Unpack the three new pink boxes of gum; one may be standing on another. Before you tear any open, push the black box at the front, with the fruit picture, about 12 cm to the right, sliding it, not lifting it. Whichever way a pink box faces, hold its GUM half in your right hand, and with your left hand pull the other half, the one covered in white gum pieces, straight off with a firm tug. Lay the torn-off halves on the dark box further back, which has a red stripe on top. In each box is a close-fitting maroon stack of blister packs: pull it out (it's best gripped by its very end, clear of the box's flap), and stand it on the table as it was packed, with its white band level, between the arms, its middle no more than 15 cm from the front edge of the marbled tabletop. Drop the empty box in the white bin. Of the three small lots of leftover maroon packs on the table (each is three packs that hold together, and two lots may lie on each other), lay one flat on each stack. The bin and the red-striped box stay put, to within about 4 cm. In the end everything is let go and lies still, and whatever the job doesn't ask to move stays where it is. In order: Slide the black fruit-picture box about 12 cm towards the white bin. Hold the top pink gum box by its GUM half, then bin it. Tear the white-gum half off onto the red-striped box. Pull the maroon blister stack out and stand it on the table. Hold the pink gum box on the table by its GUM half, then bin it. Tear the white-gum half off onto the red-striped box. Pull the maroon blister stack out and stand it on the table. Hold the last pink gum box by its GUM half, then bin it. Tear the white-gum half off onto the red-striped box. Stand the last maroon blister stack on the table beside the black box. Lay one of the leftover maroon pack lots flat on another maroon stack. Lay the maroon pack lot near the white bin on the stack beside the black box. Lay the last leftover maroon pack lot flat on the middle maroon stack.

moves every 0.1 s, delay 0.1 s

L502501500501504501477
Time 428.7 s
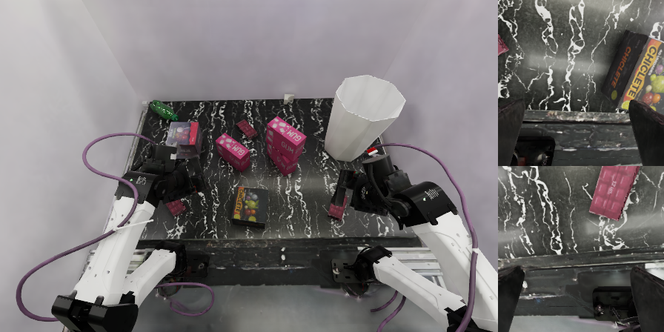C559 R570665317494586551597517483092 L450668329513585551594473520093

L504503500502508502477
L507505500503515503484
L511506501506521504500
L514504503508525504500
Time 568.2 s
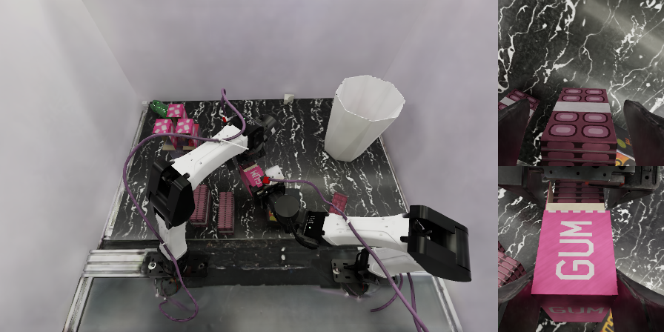C559 R502669337454516587588499547054 L487675360471585543588505548084

L501497502
L502497502
L502498502
L501499501
hold
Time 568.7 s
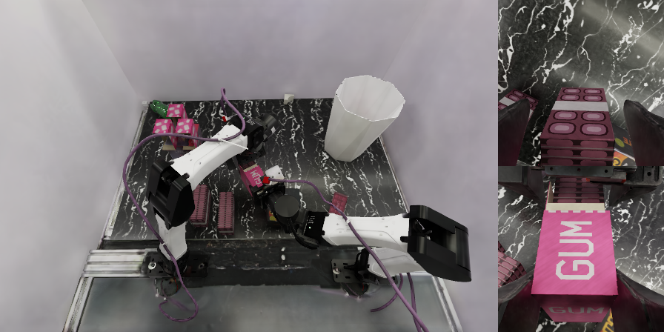C559 R502669337454516587588499547054 L488675360472585544588504548084

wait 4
L501501500500501498500
L502501500500501497500
L503501499500501496500
L504503497499501495500
L504505497498501496460
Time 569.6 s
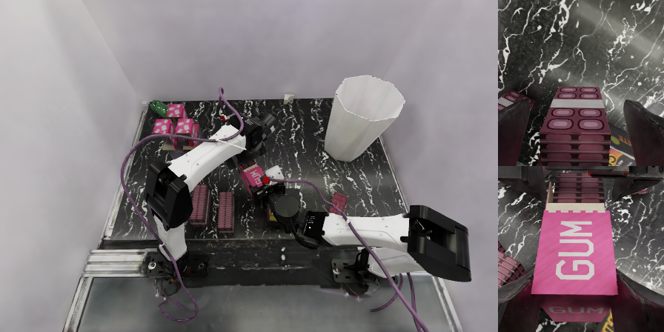C559 R502669337454516587588499547054 L489673361475585546588500548084

L503506497497501497460
L502506498497500499460
L502507498497500499460
L502507498497500499460
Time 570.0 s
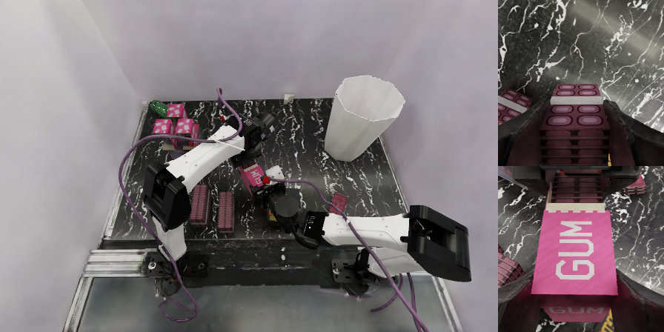C559 R502669337454516588588499547054 L489673360476585546588499547048

L502506498498500499460
R499500498 L499503503500499500490
R500500497 L497500508502498501490
R502500495 L492496516506497502490
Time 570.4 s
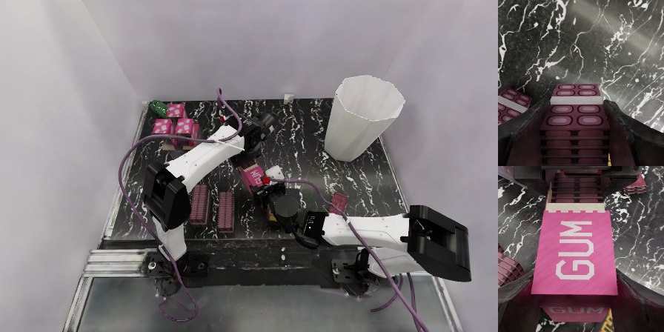C559 R502669337454516587588498547054 L489673360476586546588499547048

R503500493 L488492524510495503490
R506500488 L482489532513494504490
R509501483 L477486540516492506490
R514501475 L475486544515492506490
R518501468 L472486548516492506490
R521502464 L468485554516491507490
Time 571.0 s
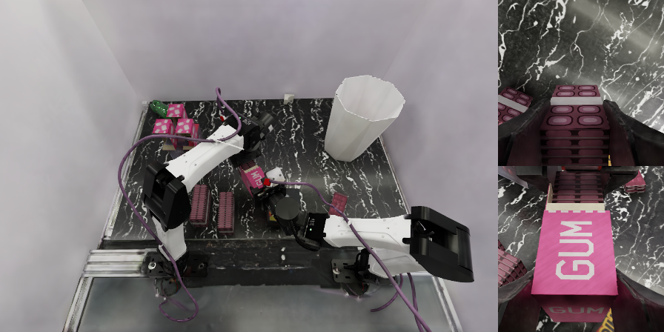C559 R503668333453514587588499548054 L487673361477587544588499548048

R524505466 L468484557517492507490
R525508465 L467486562516493508490
R522509471498501498490 L465486566519492510490
R517511478498501498490 L461486571522490512490
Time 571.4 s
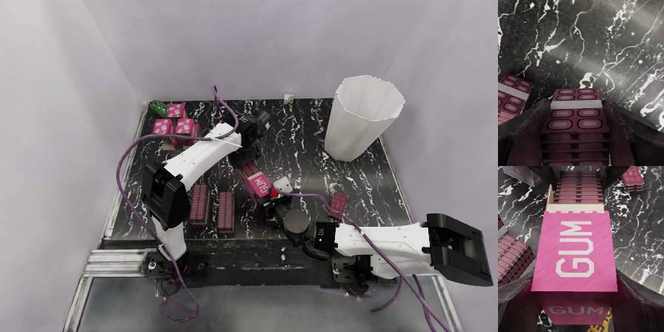C559 R506666328453512587588499547054 L490674357484592536590498544048

R500500500500500500490 L500500500500500500490
R500500500 L500500500500500500490
L497500503
L496500504
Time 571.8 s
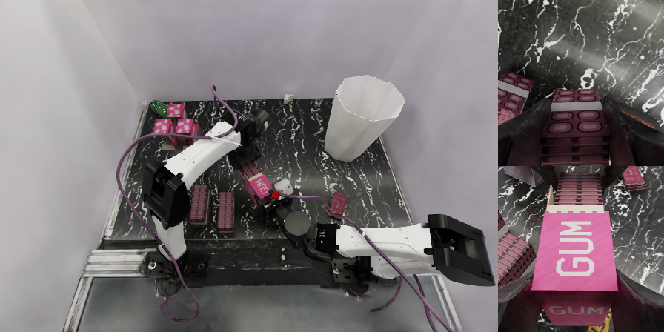C559 R506666327453512587588500547054 L489675357485593534590499543048

L496500504
L496500504
L497500504
L497499504
L498499504
L498499504
L498499504502499501515
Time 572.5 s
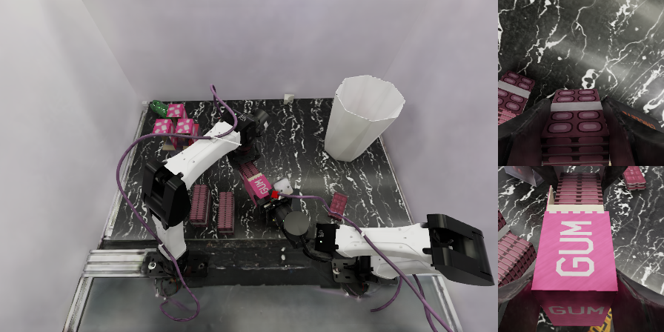C559 R506666327453513587588500547054 L489675357485593534590499544048

L498499504502499501515
L498499504502499501514
hold
L501500495
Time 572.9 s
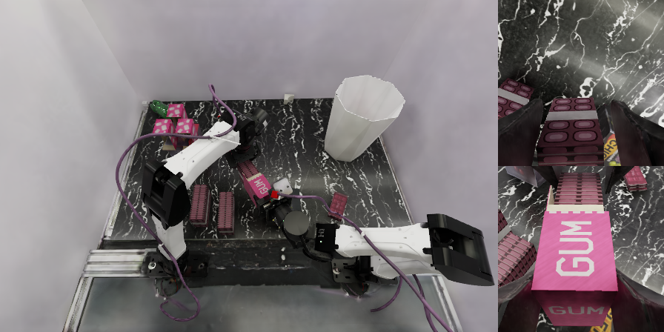C559 R505666327453512587588500548054 L488674360483591537589498545061

L502501494
L502501494
L505503488
L508505483496499500500
L511508478496498500500
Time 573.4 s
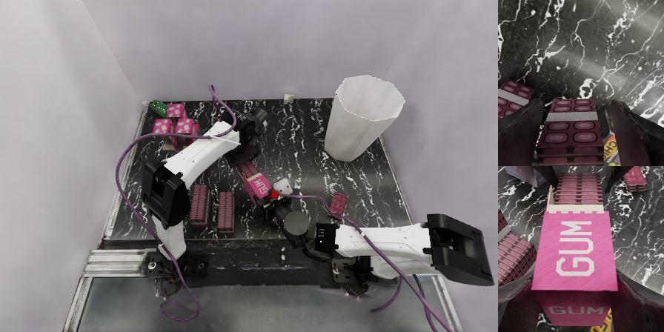C559 R505666327453512587588500548054 L488675359483591537589499546061

L513507476496498500500
L508506481497498501494
L503503488497498501494
L500501493498499500495
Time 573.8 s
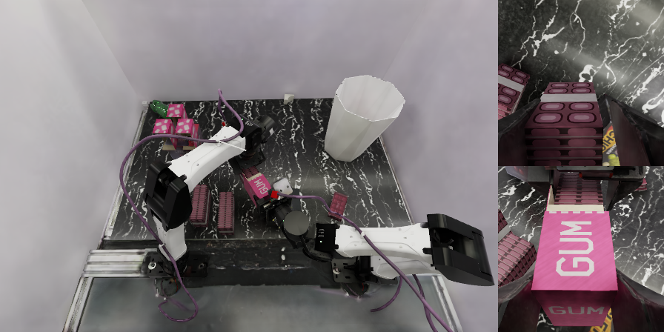C559 R505666327453512587588499548054 L492677354482592534588500547056

L500500495
L500500496
L500500496
L500500496499500500460
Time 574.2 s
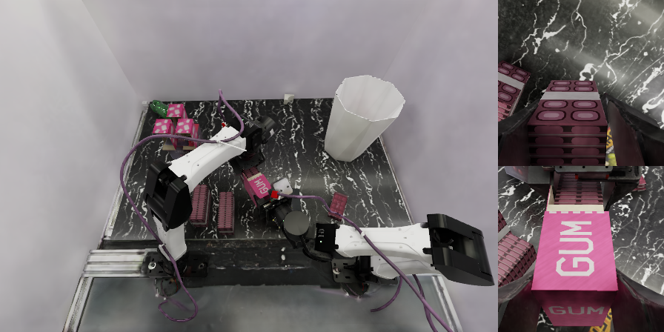C559 R505666327453512587588499548054 L492677354482592534588500548056

L500500496499500500460
L501500497499501500460
L501500498499500500460
L501500498499500500460
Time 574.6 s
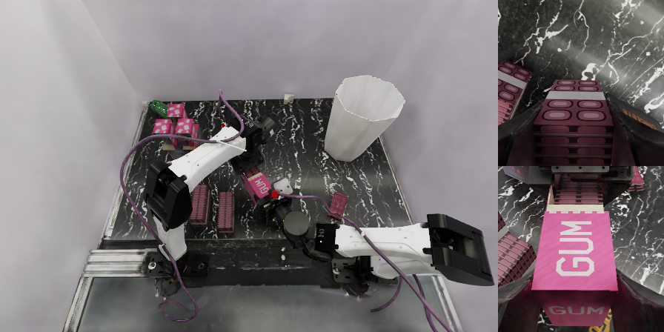C559 R506666327453512588588499547054 L491677353481592534588501548048

L501497498503500502490
L501493498506500504490
L501490498510499505490
L501487498512499506490
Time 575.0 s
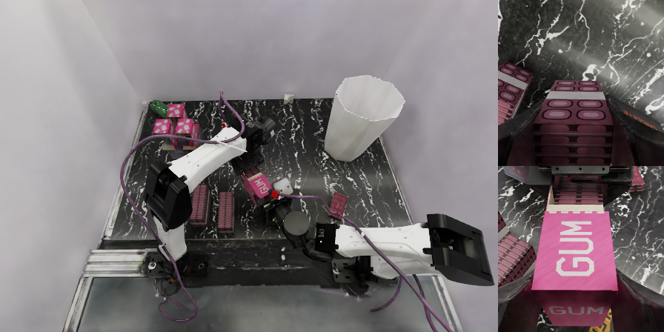C559 R506666327453512588588500547054 L491676353479591536588501547048

R500502499 L496485509515496506490
R500503500 L491483520517495506490
R501504499 L486481530520493507490
R501504499 L479477541524490508490
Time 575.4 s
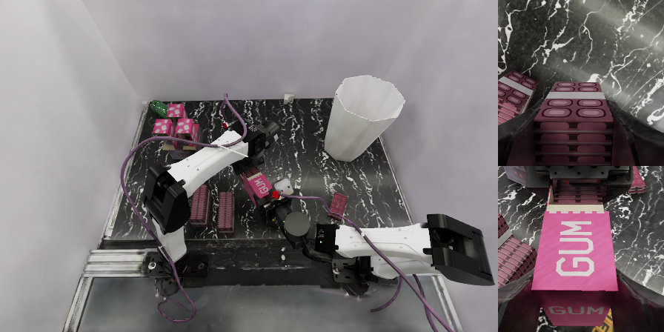C559 R505665327453511588588501547054 L490674354474586543588502548048

R503505496 L472471550527488510490
R504505493 L467467557530487511490
R504505493 L469469553528488510490
R508505487 L468469554527488509490
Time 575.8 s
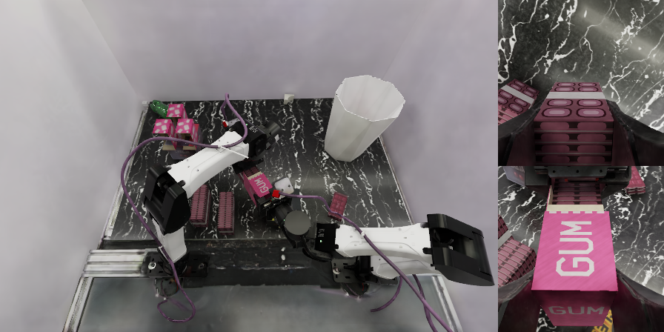C559 R505665328453511588588501547054 L489673356470583548587502550048

R511505482 L465469557527487509490
R515506475 L462470560526487509490
R514507478 L463471558525487509490
R514509479499499497490 L465472557524488509490
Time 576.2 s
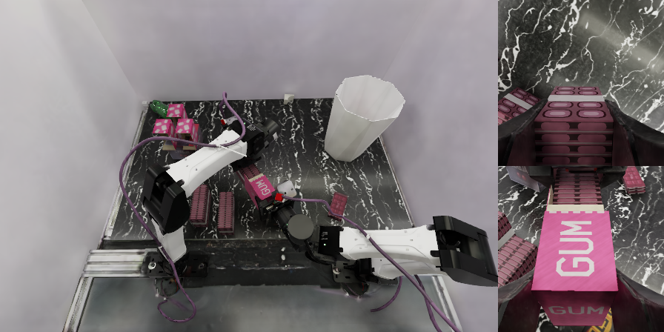C559 R507663323452509587588502548054 L485672360467580550585503552048

R513511484499500496490 L472474551522490507490
R515515487498502495490 L486483537512496503490
R516521490498503493490 L496492525504501500490
R516525492498503491490 L500496520500504499490
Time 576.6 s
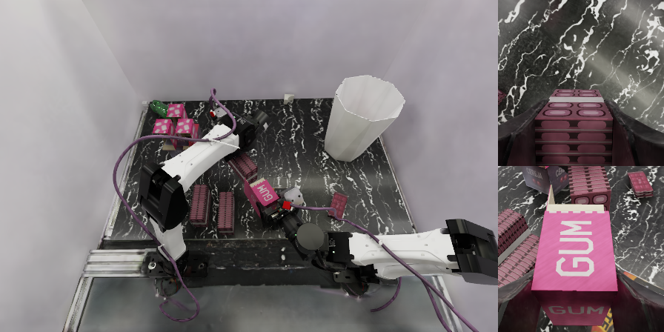C559 R507659318449506586586506550054 L478669368459572556581500559048

R515526495498503491490 L503499518498505498490
R514524498498504491490 L505502516496505497490
R512523500499503491490 L508503515496505496490
R511523500499503491490 L509504513495505495490
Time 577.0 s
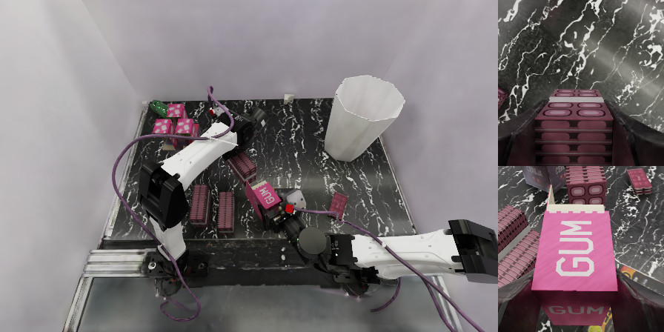C559 R509660317450507586587506550054 L478670369463576553583501556048

R510523500499502491490 L507502512496505496490
R510522500499503491490 L505499513498504498490
R509520500499502492490 L503497513
R506514500499502494490 L502496513
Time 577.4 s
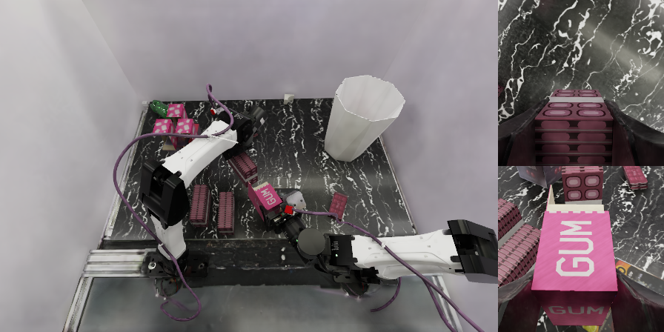C559 R510663317452510587587502549054 L479671369467580550584501554048

R503508500499501497490 L501496513
R501504500 L500496514
R500502500 L500497512
L500498509
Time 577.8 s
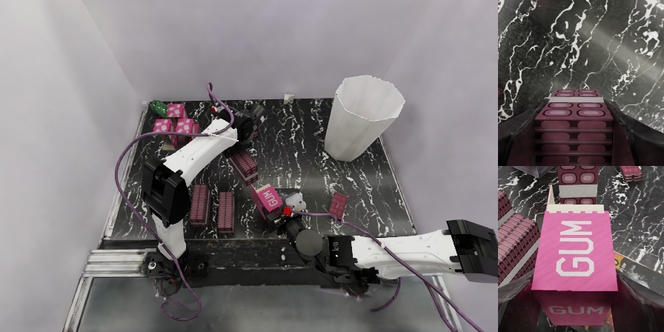C559 R512665317453512587588500548054 L480671370467580550585502553048

L501498505
L502498504
L502498503
L501499502
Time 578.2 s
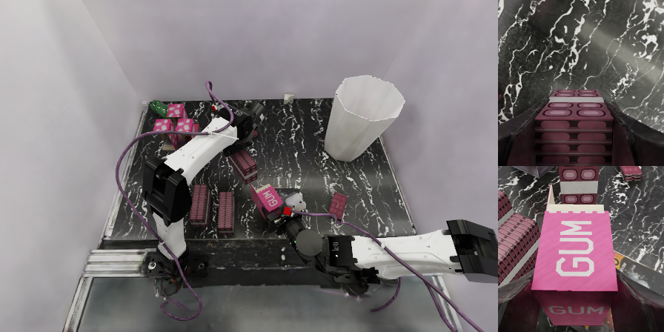C559 R512665317453512587588500548054 L479671371467580550585502552048

hold
hold
hold
hold
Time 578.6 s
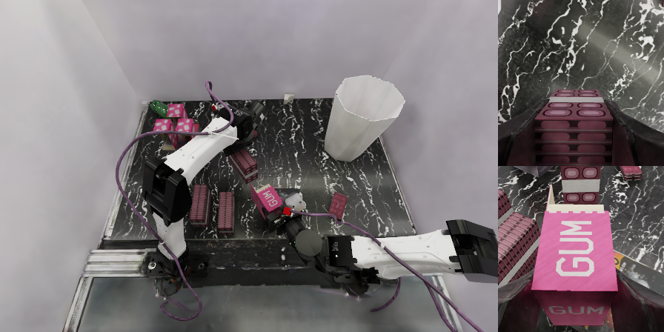C559 R512666317453512587588500548054 L480671372468580551585501552048

hold
R505491505
R511483510
R519473516500500500490
R524464521
R522463520501500500490
R519462519
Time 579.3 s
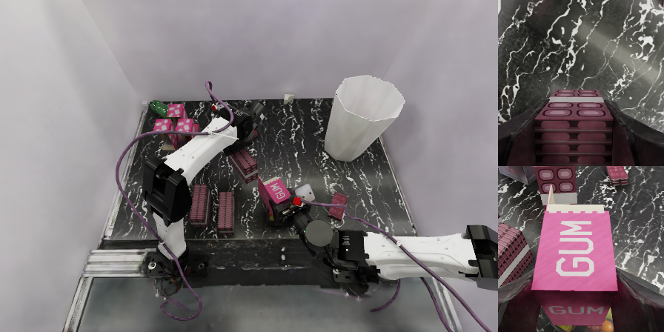C559 R519658323456511589590502544054 L480671372468580551585501552048

R518463517501497497490
R520463519500497496490
R514470512500497497490
R513470511500496498490 L502502496500502500490
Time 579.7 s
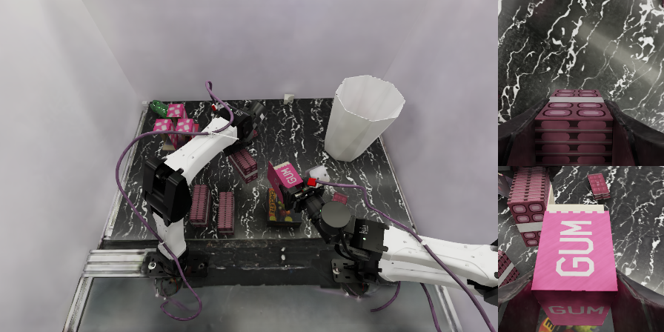C559 R526648330458511590591502542054 L480671372467580551585501553048

R515471512500496497490 L504504493501504500490
R521464518501497498490 L506506490501506500490
R516466513502497500490 L505503490501506500490
R514464510502496500490 L509498487502509500490
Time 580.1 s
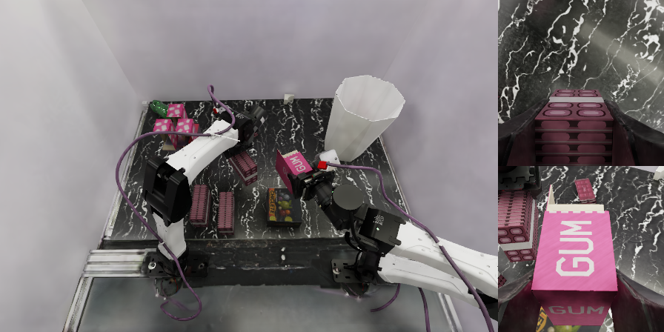C559 R533642336461513591592502540054 L480675370467580550586504551048

R514465510501495499490 L512495485503512499490
R519460515501496499490 L513498481503514499490
R515465511502497500490 L510497484502512499490
R512467509502495499490 L512500485503513499490
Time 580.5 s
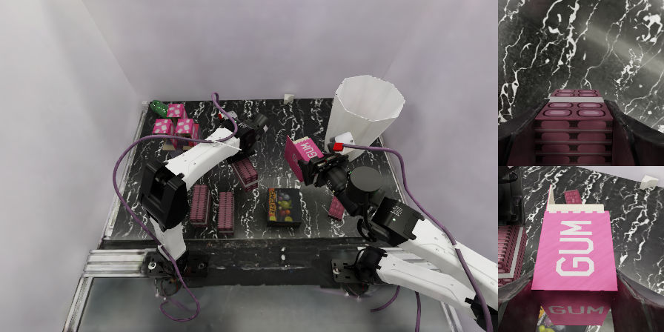C559 R540633341463512592593502538054 L483677366472579554591504542048

R512470510501495498490 L515502484503514498490
R518463516501496498490 L517506479502517499490
R514466512502497500490 L515501483502514498490
R512465509502495500490 L516501485502515498490
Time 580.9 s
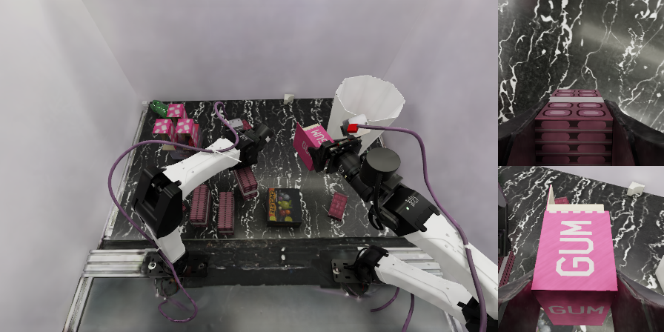C559 R546626347464514592593502536054 L486680361477578558595505530048

R512466509502494499490 L518502485502515497490
R518460515502495499490 L520506479502518498490
R514465511503496500490 L517504482501515497490
R513469510503495500490 L517503483501515497490
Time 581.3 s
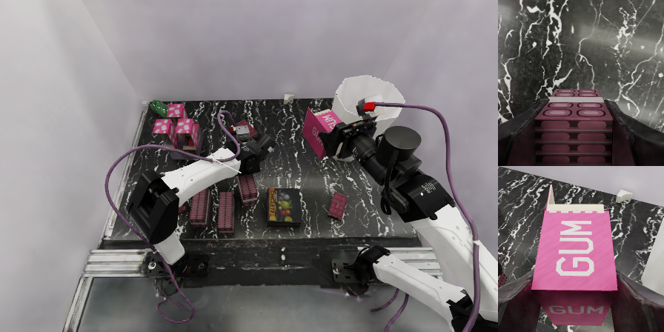C559 R553618353465514593594502535054 L489683356484577561598506518048

R515472511502494499490 L517503486501514496490
R522468518502496499490 L518506483502516497490
R517471513504496499490 L516504485501513497490
R514476512504494499490 L514506489500510496490
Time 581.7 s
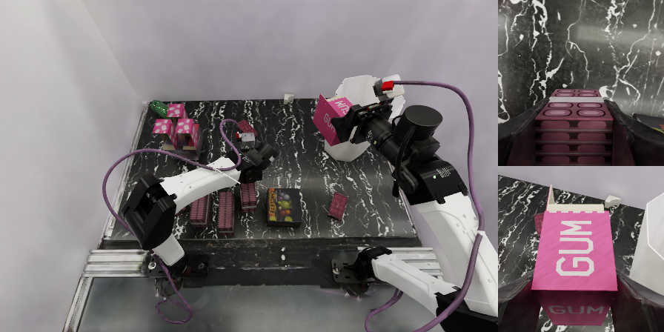C559 R560613359467515593594503533054 L492686352490577563599507507048

R517480513504494499490 L511507495501507496490
R526477521504496499490 L509511495501506496490
R519478515505497499490 L507509494500506497490
R516482514505495499490 L508507495500505496490
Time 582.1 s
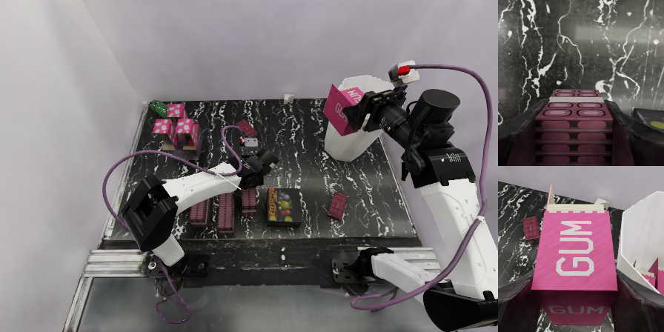C559 R569612366468517593595504532054 L492690351492576564600507505048

R516484515506494499490 L509505497500505496490
R525483522506496499490 L508508497500504496490
R520482518507497499490 L507507496499504497490
R518481518508496498490 L506509496499504497490
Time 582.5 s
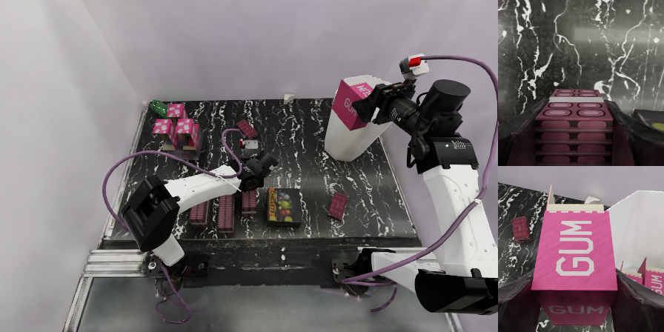C559 R577615372469520593595506531054 L493691351493576565600505504048

R518478518510495498490 L506510496499504497490
R527476524510496497490 L506513496499504497490
R521478520510497497490 L506511496498504498490
R519480520509496497490 L506508497498504498490
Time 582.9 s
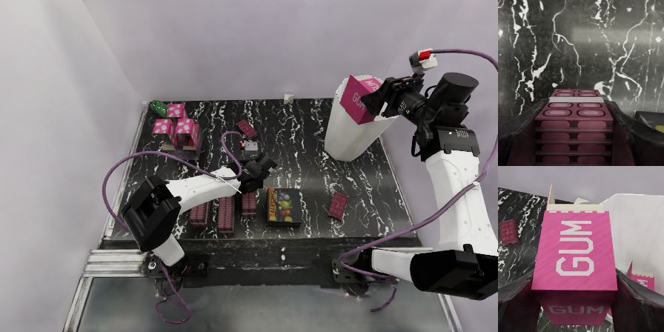C559 R586616379469519593595507530054 L493693351494576565600505504048

R519479519509496497490 L507506497498503498490
R528478525510497497490 L506506496498503498490
R522478519509498497490 L505506496498503499490
R520481518509497497490 L505506496498503499490
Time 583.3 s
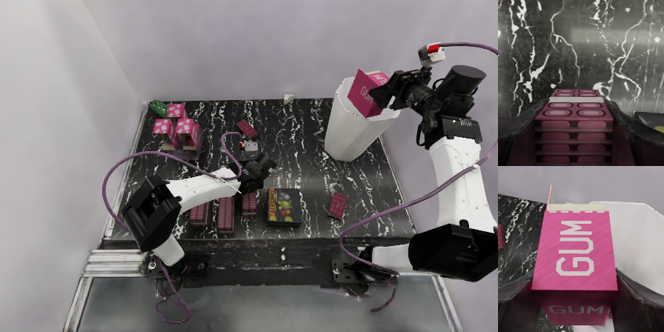C559 R594617387470518594595507529054 L493693351495575566600504503048

R516479515508496496490 L505506496498503499490
R518475517510497496490 L503506496498503499490
R519478516509498496490 L502505497
R513481511508497496490 L501503499
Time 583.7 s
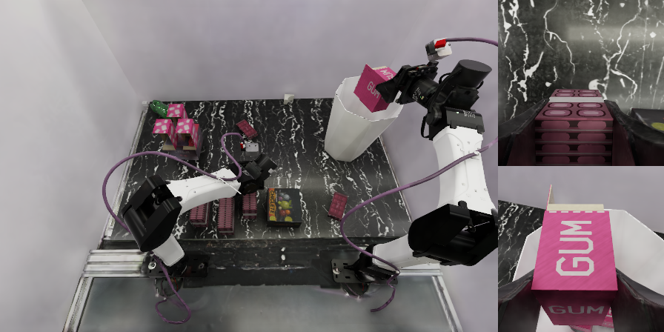C559 R600618392470518594596507529054 L494695350498577564600503501048

R510480508508497496490
R508478507508497496490
R507477506508497496490
R507478505508497496490
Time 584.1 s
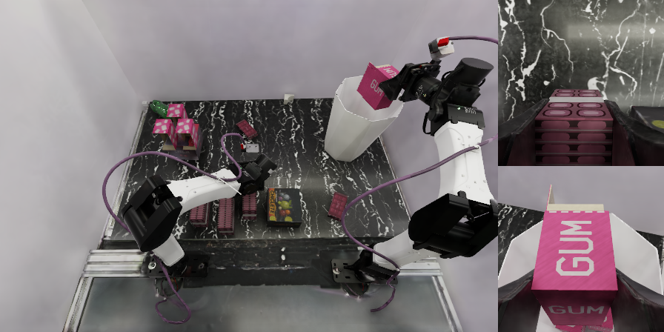C559 R603619395470517594595507529054 L495695350498577564600502500048

R508479505507498496490
R508480505507498496490
R507480505507498496490
R505481502507498497490
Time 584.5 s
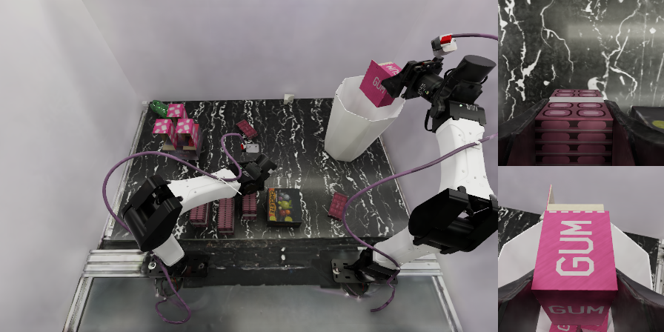C559 R605618397471517594596506529054 L495695350498577564600503500048

R503481500507497497490
R502479499507497497490
R501480499507497497490
R501480499506497497490
